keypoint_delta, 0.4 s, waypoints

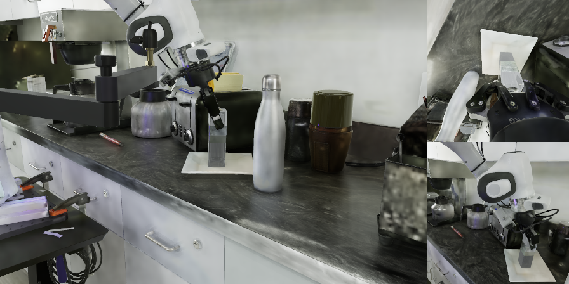R 13 207 1001, 35 94 3, -8 -1 100, 47. Camera 332, 0 25 97, 100 0 0

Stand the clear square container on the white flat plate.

R503502498496500541503500460
